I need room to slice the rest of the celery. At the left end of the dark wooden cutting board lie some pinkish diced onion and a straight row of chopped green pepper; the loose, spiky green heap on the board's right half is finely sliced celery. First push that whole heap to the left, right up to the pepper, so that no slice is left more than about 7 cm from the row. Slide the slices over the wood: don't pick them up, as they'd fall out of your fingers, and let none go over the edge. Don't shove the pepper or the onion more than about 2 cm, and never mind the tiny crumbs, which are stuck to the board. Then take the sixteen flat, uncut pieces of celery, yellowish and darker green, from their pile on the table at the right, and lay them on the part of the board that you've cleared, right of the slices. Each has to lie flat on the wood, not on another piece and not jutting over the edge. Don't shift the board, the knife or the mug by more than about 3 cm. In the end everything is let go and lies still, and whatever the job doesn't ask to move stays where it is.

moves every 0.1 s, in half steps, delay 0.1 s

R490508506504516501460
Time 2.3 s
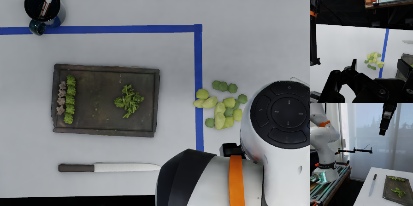C586 R557671237522596481403520488090e519591133

R481514509506532500460
R463532521508546500460
R446546531510554501460
R438560540510554501460
R433568542510552501460
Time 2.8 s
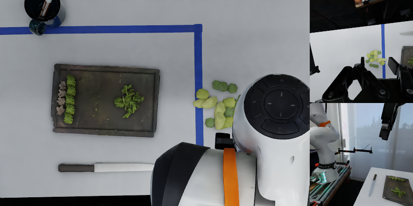C586 R552675240518596481403520510053e518591136

R448558534508542500460
R448558532508540500461
R446560531510542501470
R451556529508538502480
R447562528508540502489
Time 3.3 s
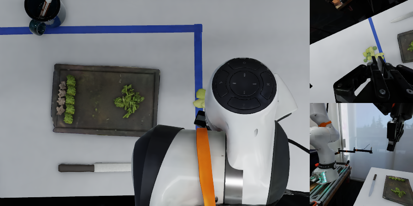C586 R542686246513597481409519536006e518591143

R446568531508540502500
R447566529508538500500
R445572529508540500500
R443574528508540500500
R445574529508540502500
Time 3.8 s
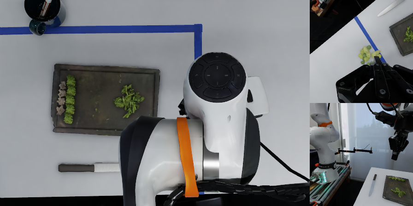C586 R533698252509598484419517557000e517592150

R445578529508540502500
R447580529508540502500
R445582527508540502500
R460560518506528502500
R460562518504528501500
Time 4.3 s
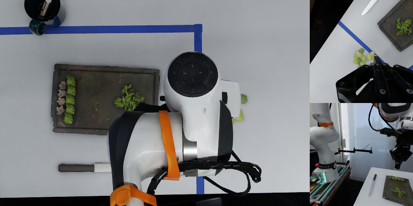C586 R525713257506599487434514574000e517593158

R457564522506530502500
R452574525506534502500
R458564520506528502500
R460566518504528501500
R460566518505528503500
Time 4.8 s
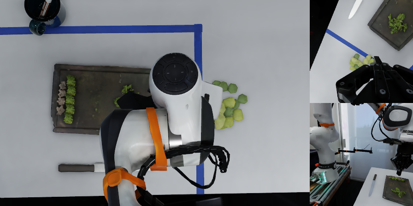C586 R518724261504599489448512584000e516596166

R458570520505530503500
R458574520506532502500
R455580521506534502500
R453584521506536502500
R455580521506536502500
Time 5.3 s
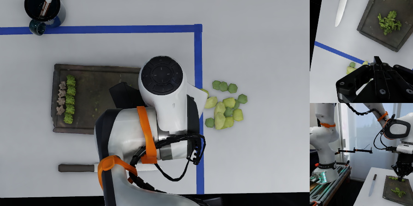C586 R511737265502600493463508593000e515600175

R464564518504530501500
R471552517504528501500
R477542519504528501500
R480536520506528502500
R483530518504526501500
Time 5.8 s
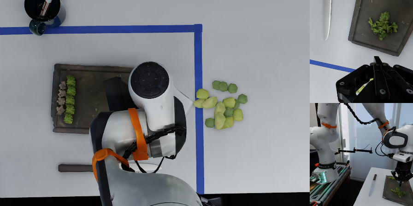C586 R506749267501600495480505598000e513604183

R488526515504522501500
R490520514502518501500
R492518514504520501500
R492516514504524501500
R493518513506528502500
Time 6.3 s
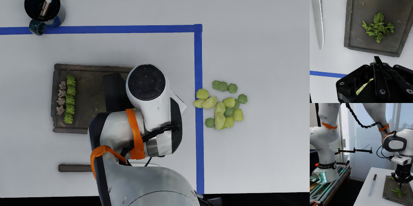C586 R504753268500600497491503600000e512606186

R491518512504530501500
R494514509504522501500
R497510505502516501500
R499504504502510501500
R499502504500506500500
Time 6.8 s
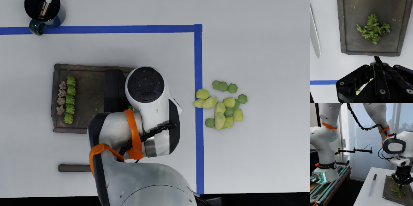C586 R503756269500600500503500600000e511608188

hold
hold
hold
hold
hold
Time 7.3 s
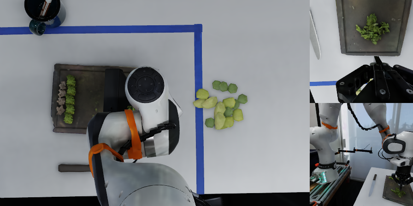C586 R502756269500600500505500600000e510608188

hold
hold
hold
hold
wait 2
R501504498500498500514
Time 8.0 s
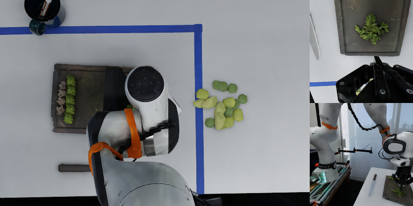C586 R502756270500600500505500600000e510608188

R500510500500496500508
R500514500500496500505
R501518502500494500500
R501520504502492501500
R500518506502490501500
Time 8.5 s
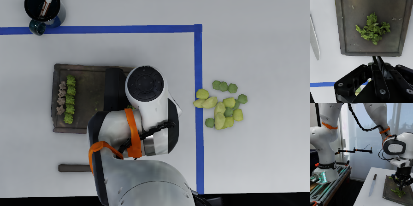C586 R502758269500600499505501600008e510609189

R500520506502490501500
R500520506502488501500
R500518508502488501500
R500518508502488501500
R500520508502488501500
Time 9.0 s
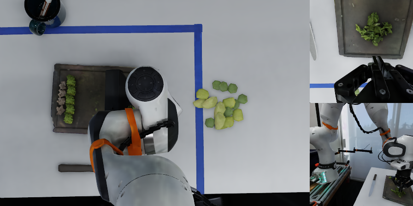C586 R502761270500600499502501600008e510611191

R500518506502490501500
R500520506502490501500
R502520507502488501500
R502518507502488501500
R500518506502490501500
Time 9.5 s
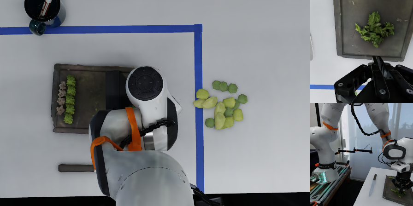C586 R502764270500600499499501600008e509613194

R500520506502492501500
R501518504502492501500
R501518504502494501500
R501520504502494501500
R501518504502494501500
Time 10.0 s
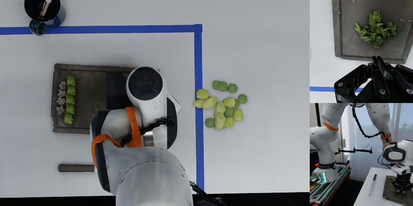C586 R502768270500600499497501600008e509615196

R501518504502494501500
R501520504502494501500
R501518504502494501500
R501518504504494501500
R501520504504494501500
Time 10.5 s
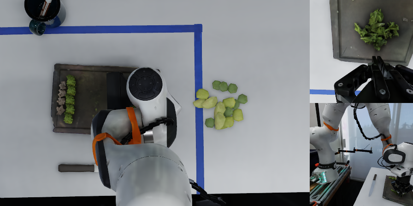C586 R502771270500600499497501600008e509617198

R501518504502494501500
R501518502502494501500
R501518504502494501500
R501520504502494501500
R501520504502494501500
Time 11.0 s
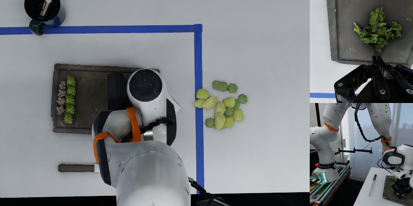C586 R502774270500600499497501600008e509619199

R501520504502494501500
R501518504502494501500
R501518504502494501500
R501518504502494501500
R501518504502494501500
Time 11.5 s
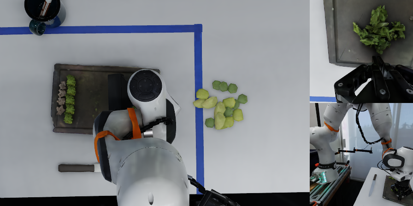C586 R502777271500600499497501600008e508621201

R500500500500500500500
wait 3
R498494506502486501500
R496486514502470501500
R487490511502472501500
R476496506502478501500
R462500496499486502500
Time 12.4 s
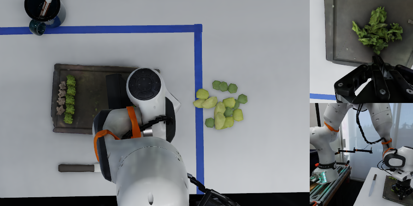C586 R502776272500600500490500599008e508621201

R449500491500490500500
R439500488500492500500
R431500488500494500500
R429500488
R429502488
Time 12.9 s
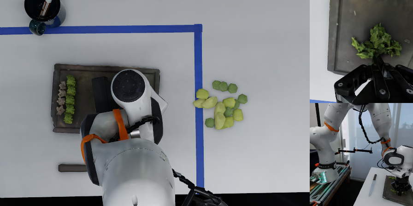C586 R492776271500600500485500599008e504621201

R429502488
R429502488
R429502488
R431502488
R437500488
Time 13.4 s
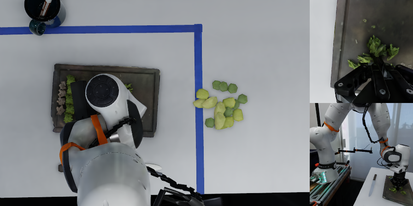C586 R477777269500600500484500599008e498622199

R443500489
R457500491
R467500493
R479500494
R485500496
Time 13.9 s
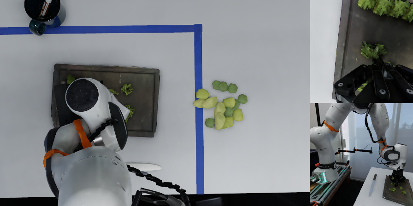C586 R469777267500600501484499599008e494622199

R495490497
R503482497
R516458502498506499500
R527436507498512499500
R551412519498516499500
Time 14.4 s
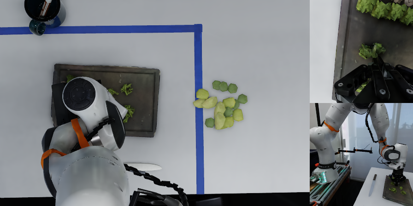C586 R468776268500600501485499599008e494621198

R571396529498520499500
R568390524498518501500
R558390515498514501500
R544392505498512501500
R535396501498510501500
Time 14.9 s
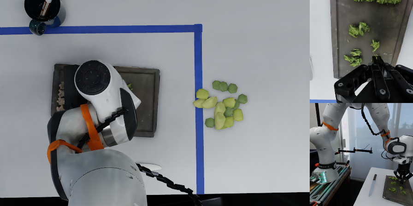C586 R479760275501600501496499600008e499614193

R528424497498512501500
R524450494498514501500
R519474491496512501500
R514488487496508501500
R509492488498506501500
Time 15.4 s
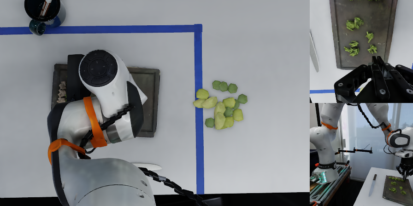C586 R483749277501600501503499600008e501609188

R507492489
R507492489
R507492489
R507492489
R503492490
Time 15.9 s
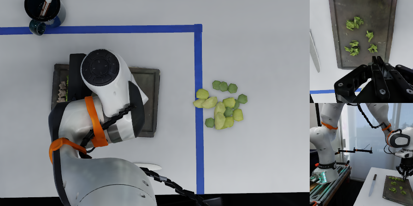C586 R484750277501600501505499600008e502609188

R501492490
R498494491
R496496493
R497500495
hold
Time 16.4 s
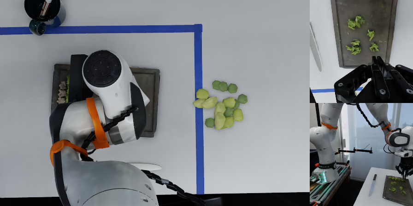C586 R484748276500600500506500600008e502608187

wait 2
R499502504
R499502504
R499502504
R499502504
R499502504
R499502504
R499502504
R499502504
R499502504
R499502504
R499502504
R507530506500496500500
R514560508
R520586509500494500500
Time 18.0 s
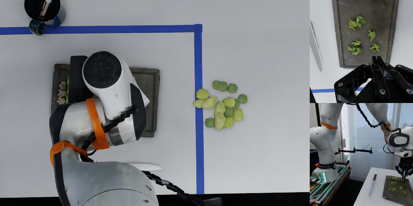C586 R484749275500600500505500600008e502609187

R524604512500494500500
R523604514500492500500
R518594517500494500500
R512576518
R515556521500492500500
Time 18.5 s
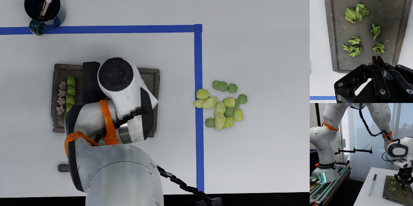C586 R489765276500600500501500600008e502616195

R519540522499490502500
R524530521499490502500
R524524521502490501500
R516518517502494501500
R505520512
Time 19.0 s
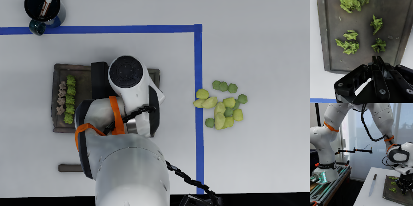C586 R493771278500600500496500600008e503621200

R498522508
R496526507
R498526508
R500526508
R500520508
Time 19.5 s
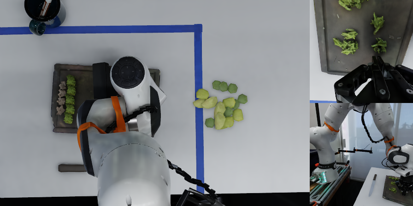C586 R493774278500600500495500600008e503622201

R500516508
R500512508
R500510506
R500508506
R500508506
R500508506
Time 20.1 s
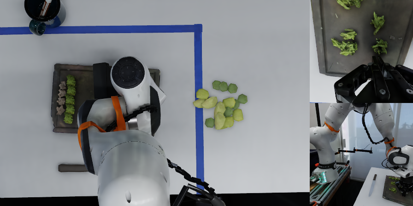C586 R493776278500600500495500600008e503624202

R501506504
R499504502
hold
hold
hold
